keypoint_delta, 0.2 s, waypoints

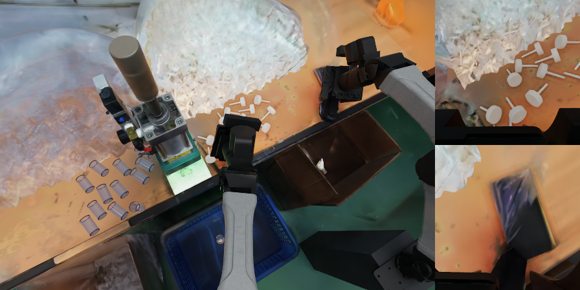R 400 672 433, 3 90 44, 100 0 -8, 74. L 15 658 258, -16 60 78, 96 27 -1, 44. Camera 716, 0 93 36, 100 0 0

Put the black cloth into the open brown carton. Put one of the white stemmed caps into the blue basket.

R500520497507503494498501493 L495524497494507493503509494
